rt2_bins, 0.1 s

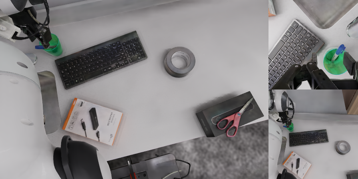R 696 80 170, -14 10 -99, 68 73 -2, 49. Camera 294 -150 758, 25 -7 -97, -26 -97 0

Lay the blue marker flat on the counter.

0 135 132 128 131 128 122 101
